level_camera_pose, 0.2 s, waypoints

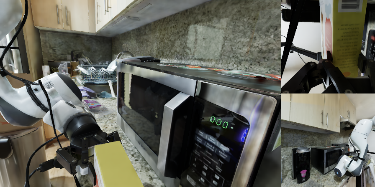R -50 209 204, 61 6 -79, 79 1 62, 45. Camera 321, 2 27 96, 100 -6 0
R488552301561506421579501562045

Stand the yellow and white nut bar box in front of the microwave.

R489554301560505420580499560011
